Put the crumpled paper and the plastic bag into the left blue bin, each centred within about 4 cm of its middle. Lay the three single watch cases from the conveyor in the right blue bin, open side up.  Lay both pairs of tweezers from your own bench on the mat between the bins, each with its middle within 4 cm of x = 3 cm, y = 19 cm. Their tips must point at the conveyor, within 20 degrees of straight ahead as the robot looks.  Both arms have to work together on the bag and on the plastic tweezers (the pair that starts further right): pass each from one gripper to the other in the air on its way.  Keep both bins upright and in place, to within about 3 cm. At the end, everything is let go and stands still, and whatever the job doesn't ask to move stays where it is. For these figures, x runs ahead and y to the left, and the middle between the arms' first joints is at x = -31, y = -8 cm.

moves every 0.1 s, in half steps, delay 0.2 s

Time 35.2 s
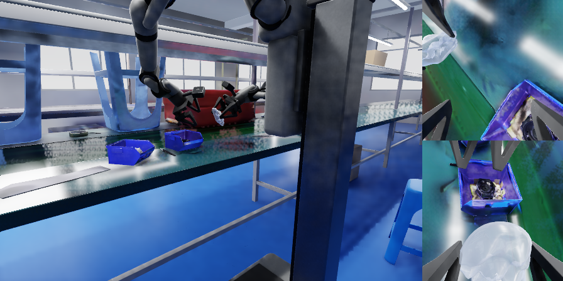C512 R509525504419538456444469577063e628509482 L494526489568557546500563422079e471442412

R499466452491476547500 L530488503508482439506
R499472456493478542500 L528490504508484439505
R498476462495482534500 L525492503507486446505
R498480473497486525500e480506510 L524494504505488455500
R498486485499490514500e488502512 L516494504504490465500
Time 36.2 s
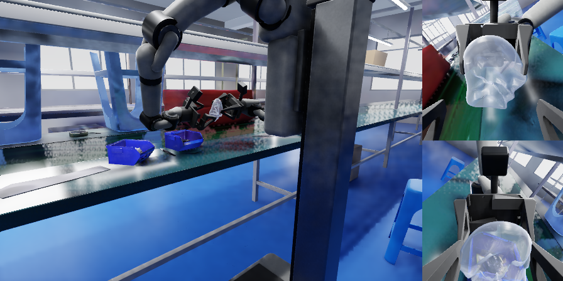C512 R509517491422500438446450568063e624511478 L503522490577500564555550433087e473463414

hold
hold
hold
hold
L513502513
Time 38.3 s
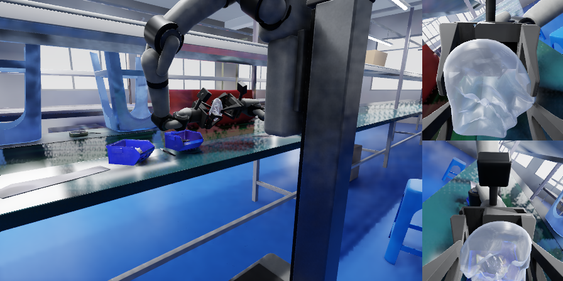C512 R509516491422500437446450567062e624511478 L511523497577501563555549432067e473465417

L501498502500500500506
hold
hold
hold
R500500500500500500524
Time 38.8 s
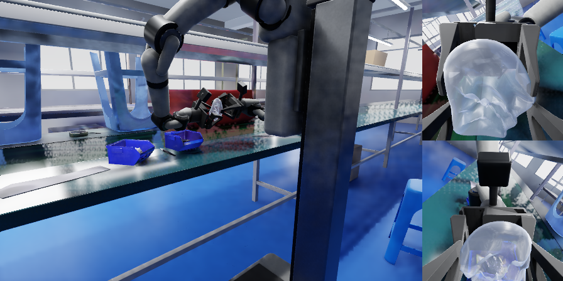C512 R509516491422500437446450568062e624511478 L511523497577501563555549432067e473465417

R500500500500500500524
R500500500500500500516
L498506497
L498504497
L498504497
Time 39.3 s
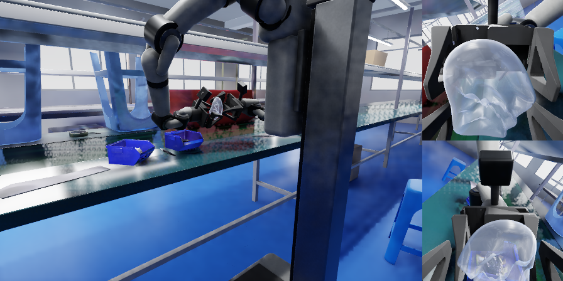C512 R509516491422500437446450568085e625511479 L511522497577500563555549432067e473464416

L499504498
R520500518 L478504483
R542500535 L460504468499500503500
R568514562500512481496 L425514450487502522500
R583528567500522465500 L402520435477506540500
R583534564499530452495 L386516431474508553500
R576540559496534447492 L383516435471508557500
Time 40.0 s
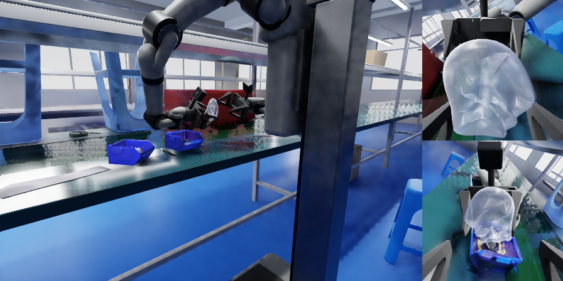C512 R521518503418510444446455571081e633507479 L502524488580513559546550427067e472459414

R575538558497536445495 L390520431470510558500e498426462
R575540558497536445492 L389520429470510558500e502434461
R572538557498536447492 L395516428470510555500
R573538559499536444492e574358603 L402514431470512555500
R575550562495530438492e539394584 L401512434472512554500
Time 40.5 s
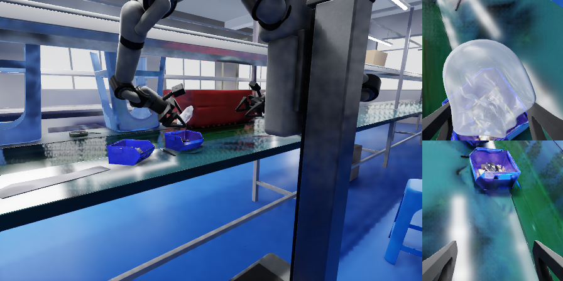C512 R543527524418552474460482590067e650492480 L471530470561568540512542410067e472440407

R540538523495514461492 L442504458485506533500
R514518496495504489492 L482498485495502510500
R499500494500498500493 L507502496
L506502499
L506502499
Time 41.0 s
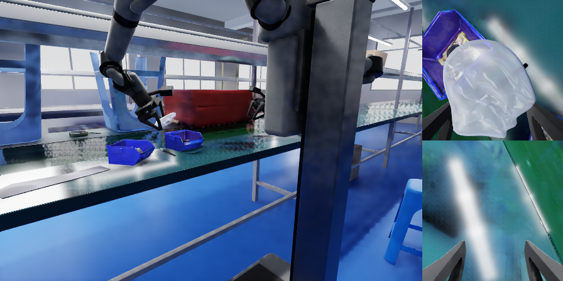C512 R550533530430568481467492594053e657479489 L460531463547582531501535406067e473434404

L506502499
L504500500
hold
hold
hold
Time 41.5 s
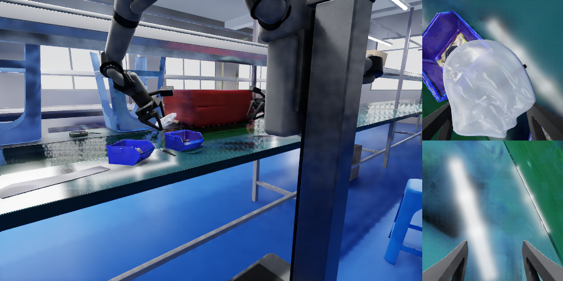C512 R550533529430568480466492594052e657478490 L461531463548582531501534406067e473433404

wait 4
R513506511499506491500 L481504488495502510500
R524512520500512481500 L461508474487504522500
R542522538497520469495 L428510455479506539500
R527514526498514478495 L444502466487504529500
R508504509500504493495 L472494484497500511500
L495496496
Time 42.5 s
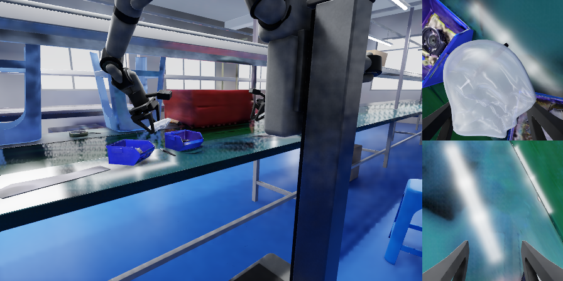C512 R556535534440578485474498597047e657477491 L452533457533592520491524403067e473431403

R499500505 L496498498
R499500505 L496498498
R499500505 L496498498
L496498498
hold
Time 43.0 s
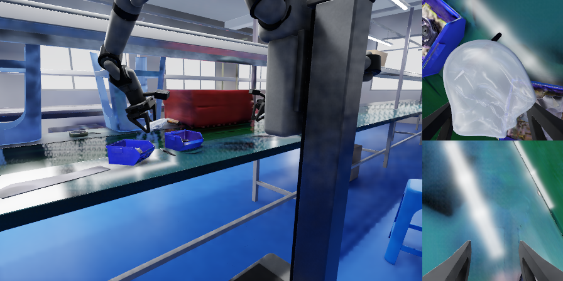C512 R556535534440579486474498596046e657476492 L452533457533592520491524403067e474430403

hold
hold
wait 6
R509510518500506493500 L478504487493502511500
R514518538501512483500 L458508474487504522500
R527526561503520470500 L428508455479508539500
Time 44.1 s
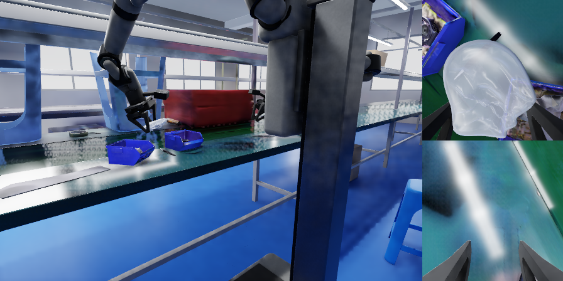C512 R556536535441579486475499597046e656475495 L451534456531593518490522403067e474430402

R535526570505524462500e473470570 L413510441473510549500
R555522560506526456495e477472558 L434536456481508537500
R565510549508528455495 L459560475487506522500
R560510534506524464492 L489572490492502507500
R552518516503518470492 L502566499
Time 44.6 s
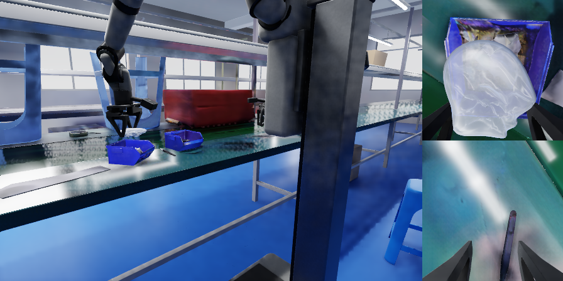C512 R569544548469595499499501600041e652470507 L433540444500600501480501402067e474429402

R531524512503510482494 L502544503
R508522509503504493500 L498528504
R497508511 L495514503501500502514
R496498509 L495506503501500502509
R495494508e499490505 L494502501501500502505
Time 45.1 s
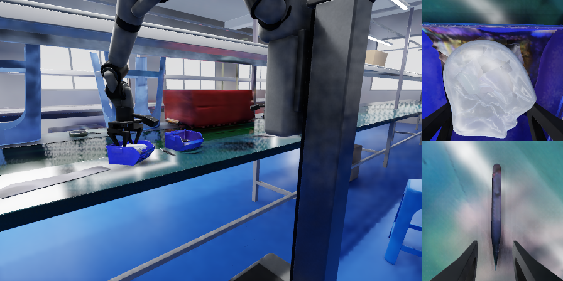C512 R576550549483599501508501600033e648465514 L434550444500600500480500402074e472435406

R497494507 L494502501
R498496504 L494502501
R498498504 L496502500
L497482502
R498498504 L499464503
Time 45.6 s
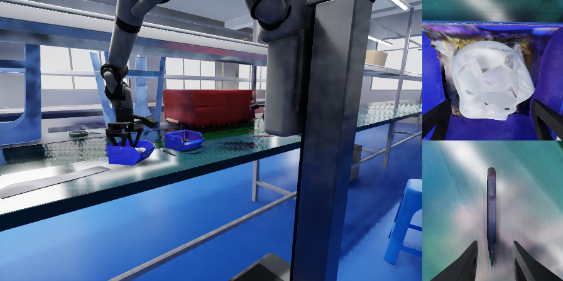C512 R576550549483599501508500600033e648464514 L434550444500600500480500402077e473434405

R500498504 L499442503
R500498504 L504432502
L504444500
R501504495 L505458501
L509480499
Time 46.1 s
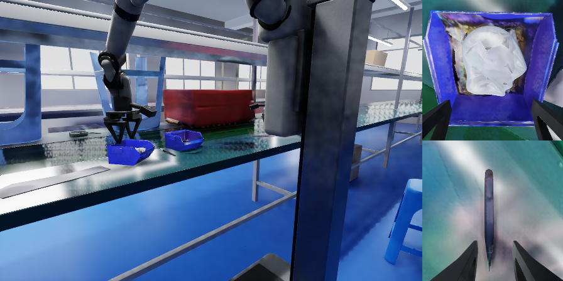C512 R575549550482598502508499600033e648464514 L432538445499600501480500402077e474429403

L512494500
L512500500
L512500500
L510498501
L510498501
L507498500
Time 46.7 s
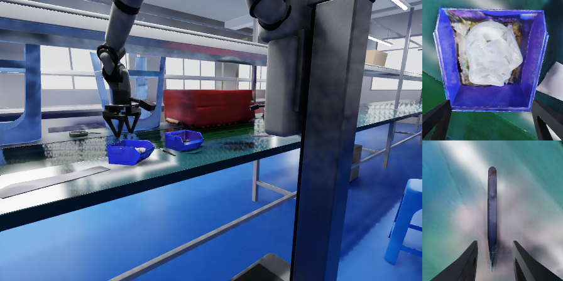C512 R576550550483598502508500600033e648464514 L433536444499600501480500402077e475427401

L504500500
hold
hold
R506514499
R512528497
R515536498
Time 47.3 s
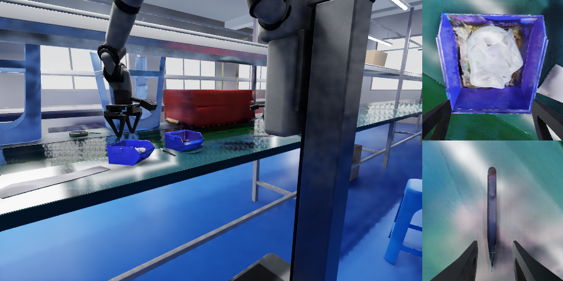C512 R575550550482598502507499600033e648463515 L433536444500600501480500402077e475427401

R512538500
R502520508
R492500526507500503500
R494502513502502503492
R497502499498502501492
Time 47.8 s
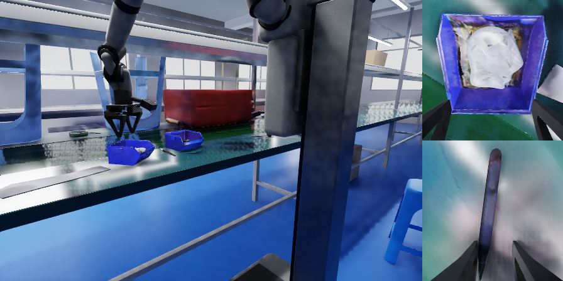C512 R578558549483599502508500600031e647463516 L433536444500600501480500402077e475427401

R497498502500500500485
R498500501500500500485
R498500497498500501488
R498500497498500501492
R497500499498500501493
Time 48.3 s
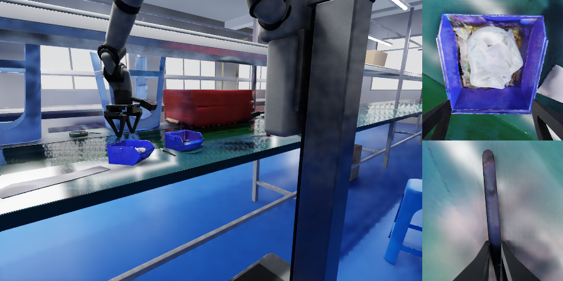C512 R578558550483598503508499600010e647464515 L433536444500600501480500402077e475427401

R501500497498500501495
hold
hold
hold
hold
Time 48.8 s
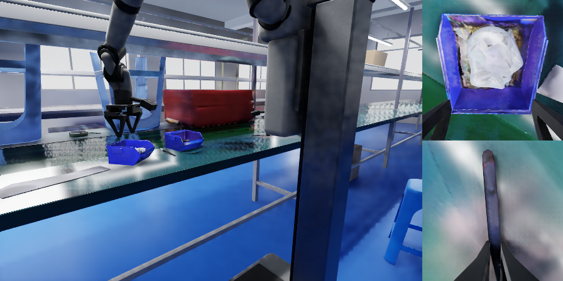C512 R577558550482598501508500600010e647464515 L433536444500600501480500402077e475427401

hold
hold
hold
hold
hold
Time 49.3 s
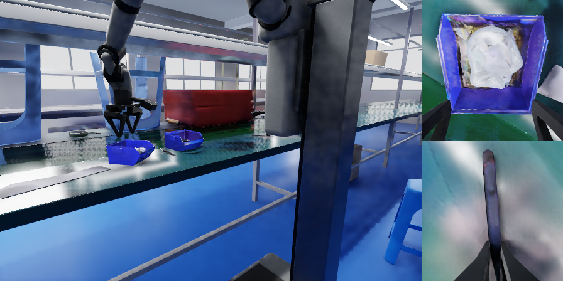C512 R577558550482598501508500600010e647464515 L433536444500600501480500402077e475427401

R497474502 L519494512505496490500
R495446503 L540488523511494479500
R454442490499484517491 L558482535517492466492
R424460464490476537491 L572478545523492458492
R403468449490470548491 L578480548526490454492
R397462457496468556491 L581480545527486451500
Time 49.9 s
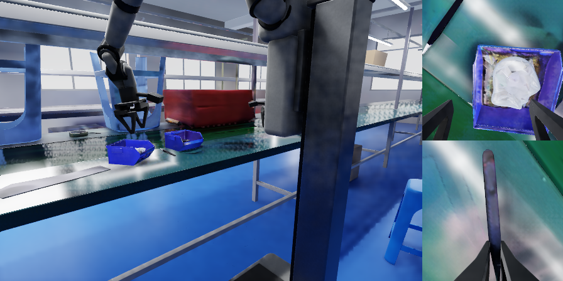C512 R565545549465594498497501600010e650466511 L449531453527595515487519403068e475428401

R402468442496466559491 L585478551528486450492
R415476432494466555491 L583478552528486450495
R421476428495466554491 L586480553528488450492
R424472432498466555491 L586480553527488448495
R423466434501466556491 L587478555527488448492
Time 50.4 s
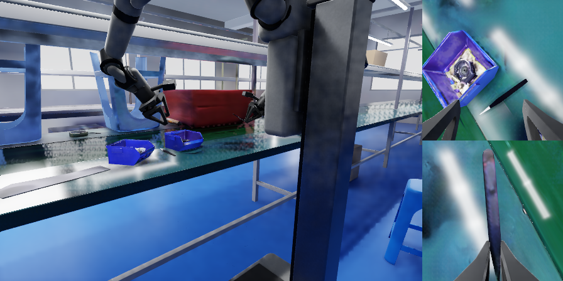C512 R541538532426563477467496594010e650474506 L472524466562567541512543411056e473435402

R422458440506466557491 L591478557527488448495
R412446436505466562491 L594478555527490448493
R414452424499466564491 L597476556529490447500
R422460418497466560491 L583480548524492455494
R422458421499466559491 L569482540521494461500
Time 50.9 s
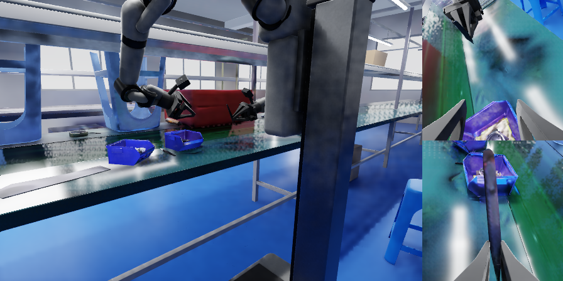C512 R525531514415525455449476583010e642487502 L492518478576528558539552424045e472445405

R429460429500470554491 L551484534517494471500e503552501
R436464433501474548491 L545488529513494476500e505548497
R450472448501478537491 L526498512505496485500
R462478460502482527491 L509506504
R477486481502490515491 L499502505
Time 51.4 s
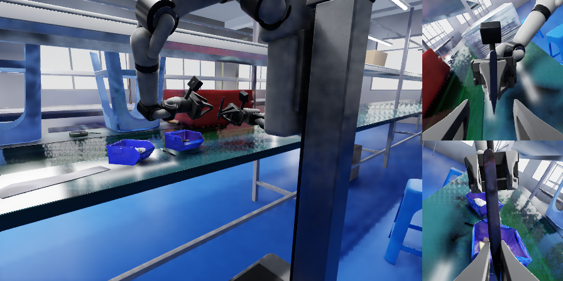C512 R510524496425489435446455571010e623506493 L505514485578501563554549432042e472455406

R489490493501496506491 L499500505
R495494496 L499502505
R498496497 L499502505
R498498497 L499502505
R498498497 L497502502
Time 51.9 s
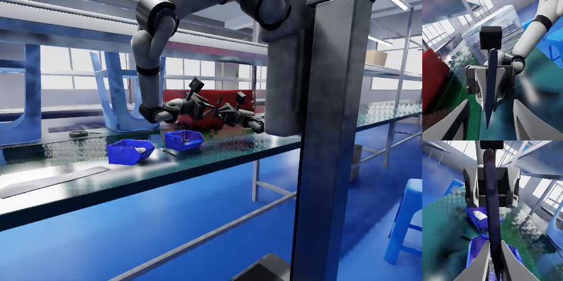C512 R508523495428485432446451569010e616509493 L505514485577501563555549432042e472456406

R498496497
R498496497
R498498497
hold
hold
hold
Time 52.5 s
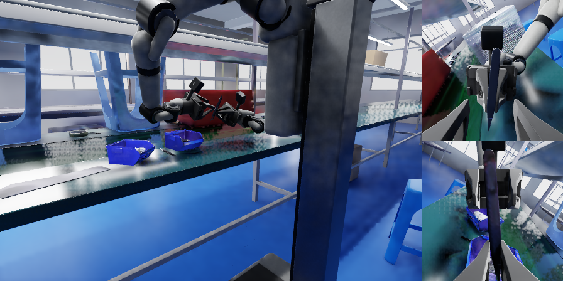C512 R507522494428484432446450568010e616509493 L505514485577501563555550433042e472457406

hold
L513502511505500504500
L528504523510500508500
L542502523508502505500
L546500521505504501500
L537498519
L533496520
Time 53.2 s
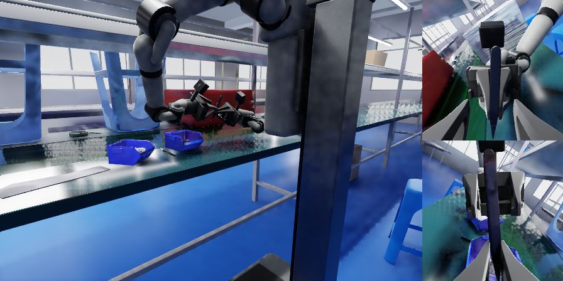C512 R507522494428484432446450568010e616509493 L509515490577502564553555435042e472459407

L522496510502502499492
L514496501501502497492
L510498497499502498485
L508498498500502500485
L508496498502502499485
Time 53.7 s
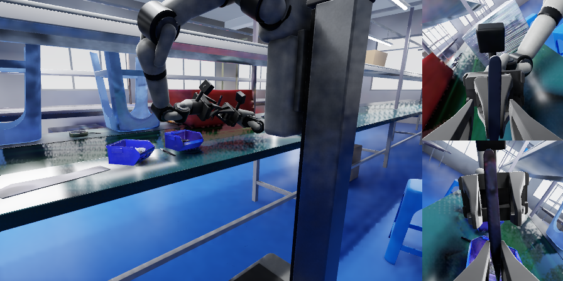C512 R507522494428484432446450568010e616509493 L512515493577502564552556436028e472460408

L508496498501502497487
L508498498499502498490
L504496500500500500493
L504496500502500499495
L504498500502502499495
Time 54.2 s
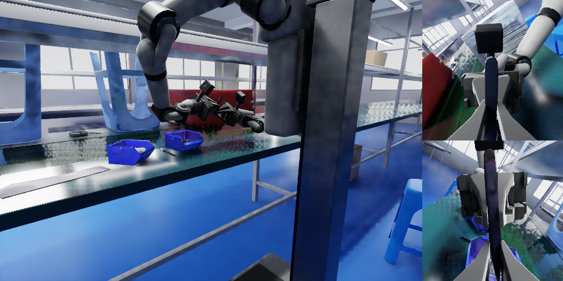C512 R507522494429485432446450568010e616509493 L513515493577502564553556436009e472460408

L503498501
L503498501
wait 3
R500502500499500498524
R500502500499500498524
R500502500499500498520
L495506499
L496506498
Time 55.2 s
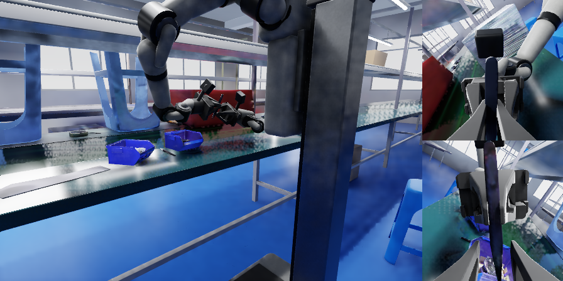C512 R507522494429485432446450568032e616509493 L514514493578500563552556436009e472460408

L496504498
L497504499
R518504517 L476504484498500504491
R535506535 L456504466
R559512555 L432516457493510527491
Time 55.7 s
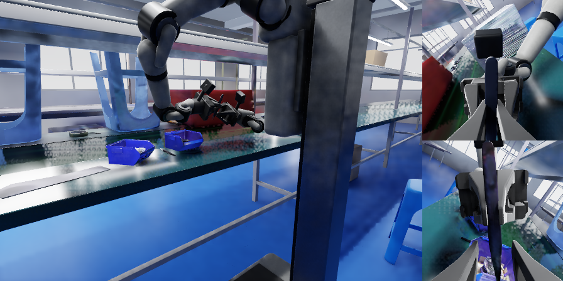C512 R508522494429484432446451568032e617508494 L514514492578500563552556435009e472459407

R573514570 L424524460490520548491
R574510568 L424520467491526559491
R570508561 L425520468491526562491
R553504545 L430526465488526561491
R541504536 L426524467490526560491
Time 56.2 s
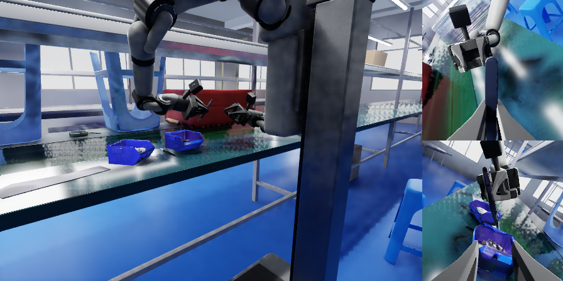C512 R524523508429483431446451568032e622504499 L499520481582534547516564425009e471450406

R521502520 L427522469490526560491
R510502513 L429522468490526560492
R503500505 L435518469490528560491
R503500505e500488516 L436516471491530559491
R503500505e500486519 L436516471491530559491
